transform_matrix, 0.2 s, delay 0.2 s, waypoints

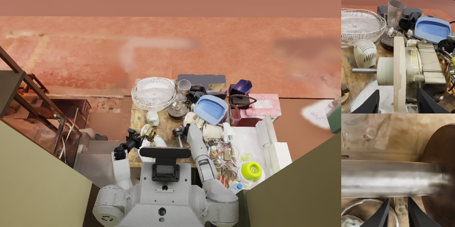R 633 -92 25, 8 28 -96, 95 27 16, 22. L 477 202 354, 76 -48 -44, -43 -88 22, 44. Camera -106 -38 1623, 51 3 -86, 2 -100 -2
right matrix: -0.306 0.949 0.081 0.633 0.920 0.272 0.283 -0.092 0.246 0.161 -0.956 0.025; gripper: 0.022
left matrix: 0.488 -0.427 0.761 0.477 -0.020 -0.877 -0.480 0.202 0.872 0.219 -0.437 0.354; gripper: 0.044

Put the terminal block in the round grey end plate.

right matrix: -0.315 0.946 0.080 0.634 0.916 0.281 0.287 -0.089 0.249 0.163 -0.955 0.018
left matrix: 0.490 -0.427 0.760 0.476 -0.020 -0.877 -0.480 0.202 0.872 0.220 -0.438 0.353
